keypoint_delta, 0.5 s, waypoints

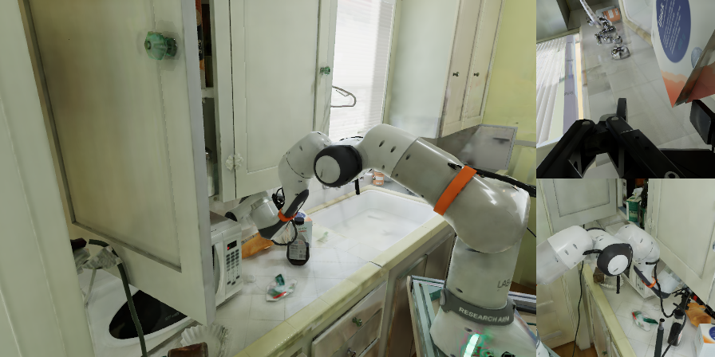R 60 524 1251, 56 17 81, -32 95 2, 58. Camera 684, 0 30 95, 100 0 0

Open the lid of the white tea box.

R508495501502493499500502500
